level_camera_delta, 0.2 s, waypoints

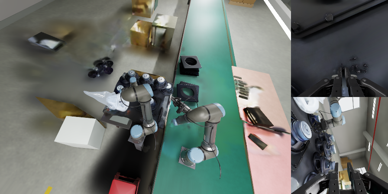R 307 1055 673, -68 0 74, 18 -97 16, 24. L -138 1289 885, 0 100 1, -69 1 -72, 11. Camera 1304, 1 84 55, 100 -1 0

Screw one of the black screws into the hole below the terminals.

R500500500500500500501 L499501500500500500499
